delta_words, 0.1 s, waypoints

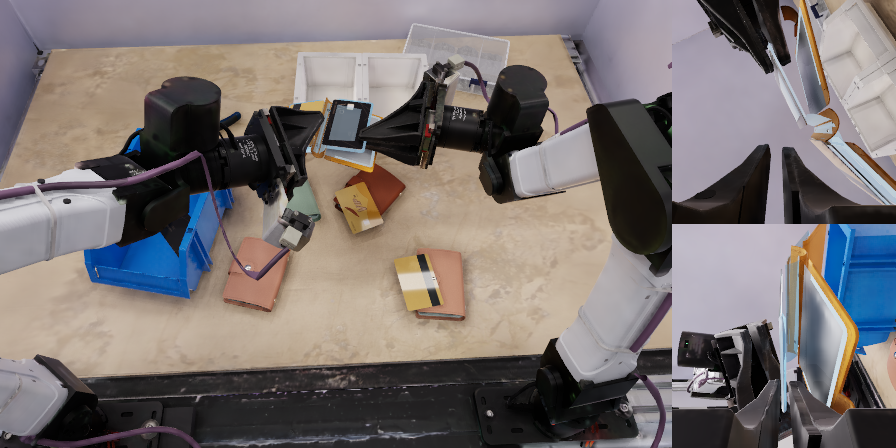R 45 500 451, -98 1 20, 0 100 -1, 6. L -29 472 440, 83 34 44, -41 91 9, 8. Camera 702, 0 85 53, 100 0 0

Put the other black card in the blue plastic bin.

R right 0 tipaway 0 close 6 L left 2 down 21 near 4 tipnear 2 tipleft 2
